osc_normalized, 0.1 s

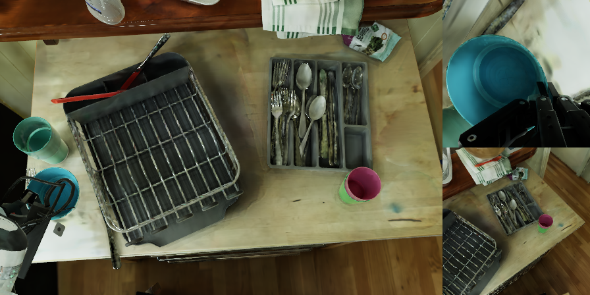R 252 392 105, 26 -10 -96, -93 25 -28, 3. Camera 188 -22 1022, 30 5 -95, 17 -99 0

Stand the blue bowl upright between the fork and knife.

[0.003, -0.002, -0.051, -0.004, 0.001, -0.003, 0.99]
